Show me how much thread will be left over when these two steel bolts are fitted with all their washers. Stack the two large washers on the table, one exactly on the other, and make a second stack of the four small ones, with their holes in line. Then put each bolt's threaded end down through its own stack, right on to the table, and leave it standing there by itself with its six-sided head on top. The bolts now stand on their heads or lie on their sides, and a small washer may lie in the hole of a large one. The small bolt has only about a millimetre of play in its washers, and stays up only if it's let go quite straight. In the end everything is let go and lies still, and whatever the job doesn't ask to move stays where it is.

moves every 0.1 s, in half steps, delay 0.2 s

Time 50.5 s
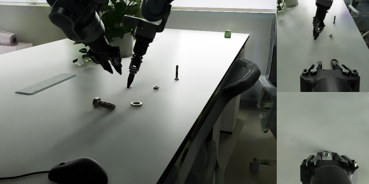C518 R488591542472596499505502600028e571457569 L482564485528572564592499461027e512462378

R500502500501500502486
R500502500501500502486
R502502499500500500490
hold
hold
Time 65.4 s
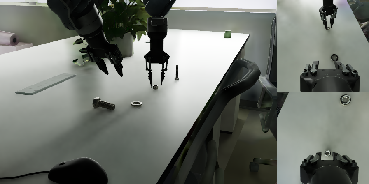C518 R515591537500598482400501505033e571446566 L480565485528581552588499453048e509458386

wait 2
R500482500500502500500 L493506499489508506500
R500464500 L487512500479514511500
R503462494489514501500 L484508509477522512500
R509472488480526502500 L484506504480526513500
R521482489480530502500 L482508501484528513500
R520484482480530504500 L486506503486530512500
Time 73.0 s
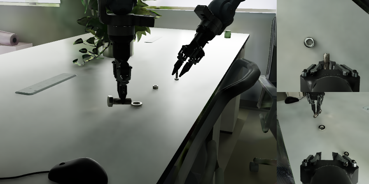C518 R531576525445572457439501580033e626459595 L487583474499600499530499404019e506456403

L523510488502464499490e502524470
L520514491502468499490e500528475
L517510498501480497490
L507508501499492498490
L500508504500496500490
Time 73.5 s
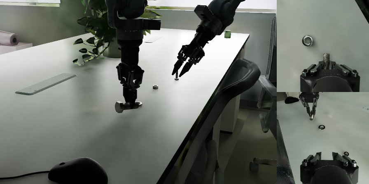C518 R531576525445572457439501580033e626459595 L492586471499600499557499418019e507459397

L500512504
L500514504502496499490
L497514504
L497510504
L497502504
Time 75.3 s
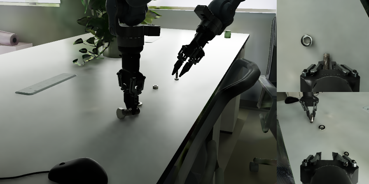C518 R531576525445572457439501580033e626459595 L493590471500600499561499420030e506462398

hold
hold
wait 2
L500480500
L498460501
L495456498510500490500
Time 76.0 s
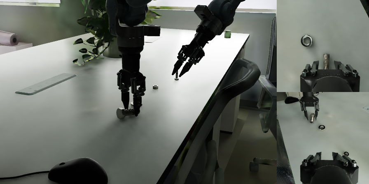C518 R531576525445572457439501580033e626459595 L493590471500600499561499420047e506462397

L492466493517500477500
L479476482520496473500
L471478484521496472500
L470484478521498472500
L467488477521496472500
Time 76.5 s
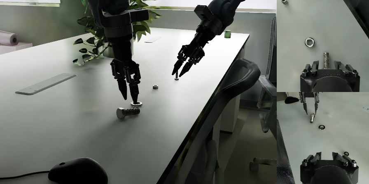C518 R531576525445572457439501580033e626459595 L492580470516598511560499420047e508461389

L467490477520496473500
L463492474520496473500
L464496476520496473500e499550503
L467504477515496478500e499548510
L475506484512498484500
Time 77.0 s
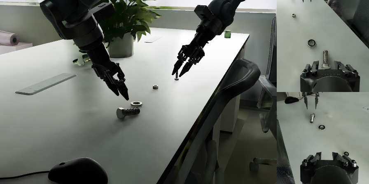C518 R531576525445572457439501580033e626459595 L486576466541586529559499420047e509468385

L487508493507498492500
L495514498
L506516503503500496500
L507514505
L505516502503500496500
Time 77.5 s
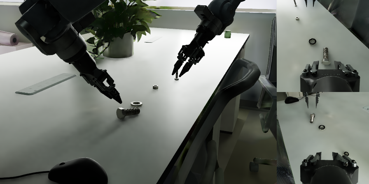C518 R531576525445572457439501580033e626459595 L483578464549579536560499420047e509476387

L504510503
L502506499e498494508
L502502499e498490505
hold
hold
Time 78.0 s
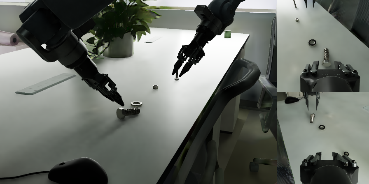C518 R531576525445572457439501580033e626459595 L484580465551577538560499420047e509477389

hold
L519514510
L532522521500502500500
L541524521
L525516512
L518516508
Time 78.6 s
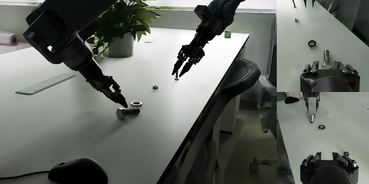C518 R531576525445572457439501580033e626459595 L487583467550578538560500420047e508477389

L513520507
L517520507
L515518506
L512514505
L509512504
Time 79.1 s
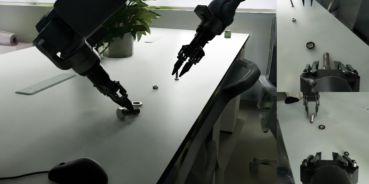C518 R531576525445572457439501580033e626459595 L491586470551578537560500420047e508479390

L509512504
L509514504
L508514502
L507508501497502499460
L504504500498502501460
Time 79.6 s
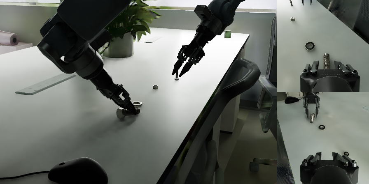C518 R531576525445572457439501580033e626459595 L493589471551578537560500420047e508480391

L499502498500500500463
L499502498500498500482
L499502498500498500482
L499500498500500500482
hold
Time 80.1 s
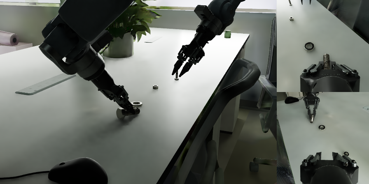C518 R531576525445572457439501580033e626459595 L494590472551578537559499419019e508480392

hold
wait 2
L500482500500498500490
L500464500500494500490
L500458513514498508490
L504464525528506519490
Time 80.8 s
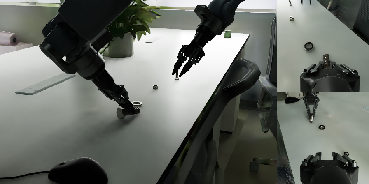C518 R531576525445572457439501580033e626459595 L494588471551578537560499420019e509479390

L512472530531510524490
L512474534530508525490
L515474540528508526490e525508445
L514476538527508529490e527514444
L515478540525506530490
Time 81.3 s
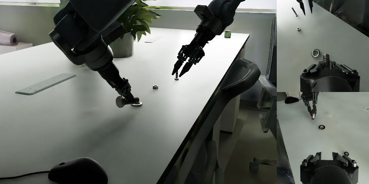C518 R531576525445572457439501580033e626459595 L493582476537577552554527420019e512475378

L517480539522506531490
L515480540520506532490
L517482539518506533490
L517482539515504535490
L517482539511504537490
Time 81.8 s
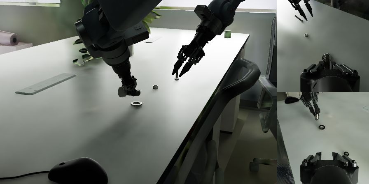C518 R531576525445572457439501580033e626459595 L494578484517574565537556426019e518476367

L517486527510532547490
L514490513507558555490e506510494
L502494504507564558490e504510495
L497494504507562560490
L498496501506560561490
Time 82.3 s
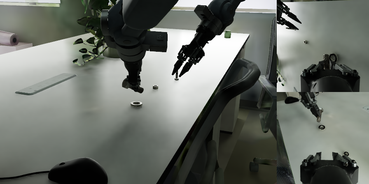C518 R531576525445572457439501580033e626459595 L496576490505573569487569428019e520477364

L501496502505562559490
L502494504507564560490
L500494504507564560490
L500494504506562561490
L499494507506562561490
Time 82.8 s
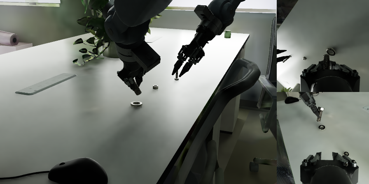C518 R531576525445572457439501580033e626459595 L496576489505571570419544461019e520476364

L505492518503538548490e502504499
L507492526504512532490e504514495
L515490528505502522490
L509492516504502511490
L507498510502498504490
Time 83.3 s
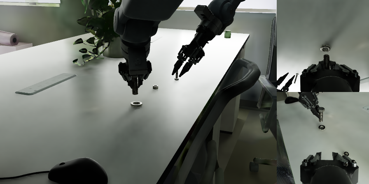C518 R531576525445572457439501580033e626459595 L496576492497571570400504492019e519476365

L499508507501494502490
L505512509502494499490
L505510509502494499490
L503506510502494499490
L503500510
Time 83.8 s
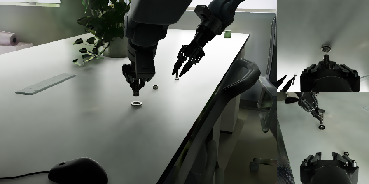C518 R531576525445572457439501580033e626459595 L497578493492570571401500489019e519477365

L502496508
L499494507
L499494507
L499494507
L500496504
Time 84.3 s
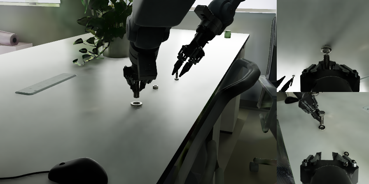C518 R531576525445572457439501580033e626459595 L497579494491570570401501487019e519478365

hold
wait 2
L502506499
L502512499
L501518497
L500518496
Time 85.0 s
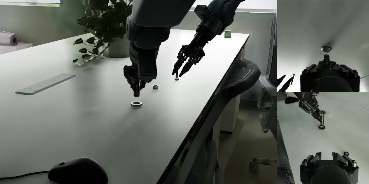C518 R531576525445572457439501580033e626459595 L497579494491570571401501487019e519478366

L499516494
L498514496
L499514498
L501510497
L500506496
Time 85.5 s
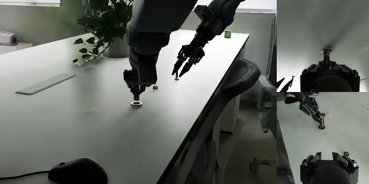C518 R531576525445572457439501580033e626459595 L497582494491570571401501487019e519480366

L498504496
L498504496
L498504496
hold
hold
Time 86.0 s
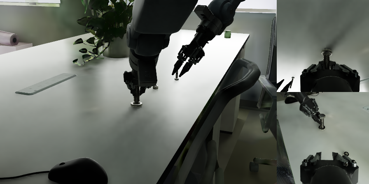C518 R531576525445572457439501580033e626459595 L497583494491570571401501487019e519480367

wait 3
L502502499
L502504499
L500504500
L498504501
L501504502
L501504502
L500504500
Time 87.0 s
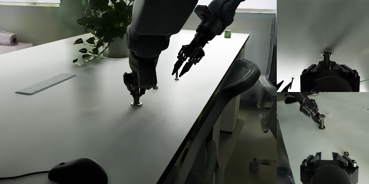C518 R531576525445572457439501580033e626459595 L497584494491570571401501487019e519480367

L500504500
L500504500
L501506502
L501508502
L500506500
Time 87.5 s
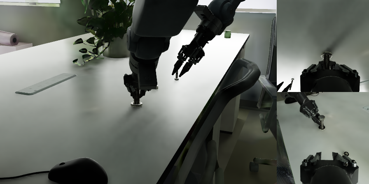C518 R531576525445572457439501580033e626459595 L497585494491570571401501487019e519481367

hold
hold
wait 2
R510490527496504505500 L500500500500500500530
R520480553492506511500 L500500500500500500530
R522486557494506510500 L500500500500500500526
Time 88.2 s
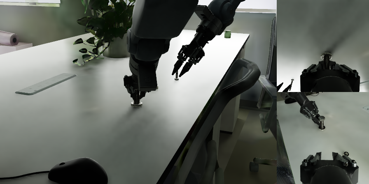C518 R531575526444571457439501580033e627459595 L497586494491570571401501487020e518481367

R519492556494506510500 L501488490500500500509
R522492561491506512500 L502476478
R529500573491510512500 L503472471
R526502572493510513500e568522490 L507464462500498500500
R528504569492508511500 L510454451502494499500
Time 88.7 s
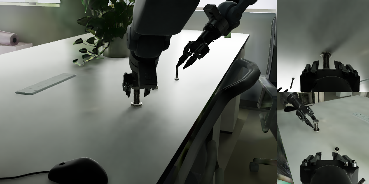C518 R536571539435561454443501582033e644461595 L497583492491570571401501487047e520479364

R528504572492508511500 L510446447502492499500
R515506549497506506500 L511466469
R520510549497506506500 L504464495503490501500
R523504556493504513500 L498456508505478502500
R531512574493508513500 L497448511507476501500
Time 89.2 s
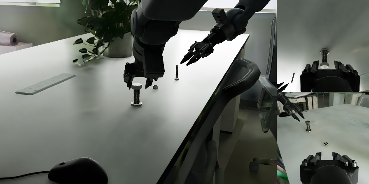C518 R541571554427552455448501585033e655464593 L498573482487569571402501481047e527475354

R528522569494508510500 L497472536507478501500
R525528562494506510500 L489494559505478502500
R524532557494506510500e473526505 L495504575505478502500e460546556
R520526541497504504500e496524500 L496500548503486501500e478536535
R502522517498504501500 L498506547504486498500
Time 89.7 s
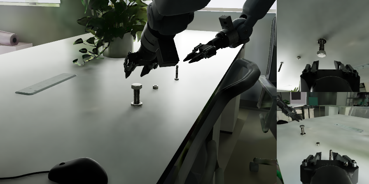C518 R546573569419538456452500588033e652466594 L494567491470565570408500460047e525477357

R484514500 L483508557505478502500
R481518490499500503500 L488508575505478502500
R487512498 L492508543503486501500
R497508499 L488506545504486503500
L480514554504478503500
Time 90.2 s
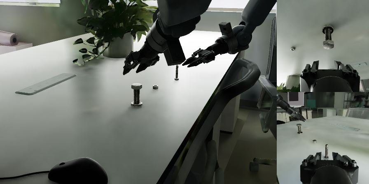C518 R545578571417536457454501589033e649472594 L492568505458562566416501446047e517487372

L488512575505478502500
Re516508496 L487510543503484501500e495544553
Re518508495 L487512539501484502500e500544550
R504500503 L483516539502482504500
L495516549504486503500
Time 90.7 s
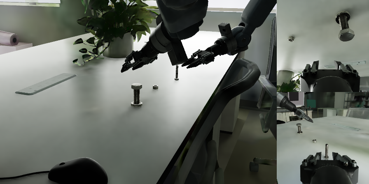C518 R545578571417536457454500589033e650473594 L488570518446558561426501433047e514497388

L486516533501486502500
L488510527501488502500
L492506515500494500500
L496508509500494500500
Re514508497 L494510510501494502500
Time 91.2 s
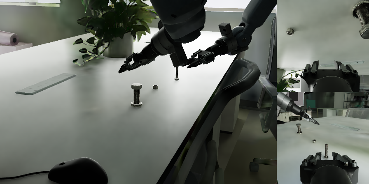C518 R545578571417536457454500589033e651474594 L485572528438556555434500425047e514505401

Re516508496 L499510514502496499500
L496510509500494500500
L494508510500494500500
L498510513500496500500
L494508506501496502500
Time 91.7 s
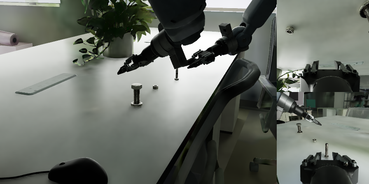C518 R545579571417536457454501589033e652475593 L484574531435555553437501422047e515507405

L497504504
hold
hold
hold
hold
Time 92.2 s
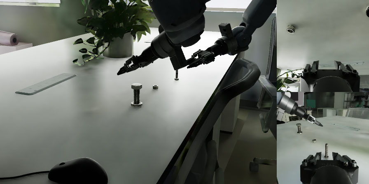C518 R545578571417536457454500589033e652475593 L484575532434555552439501421047e515508408

R484508495
R470514491
R475508491
R481506494
R481510494
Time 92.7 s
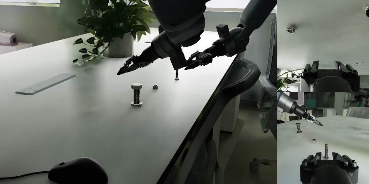C518 R542580570418536456453500588033e650477594 L484575532434555552439501421047e515508408

R478508489e496520497
R482506492e503520496
R485506494
R491508496
R488504495
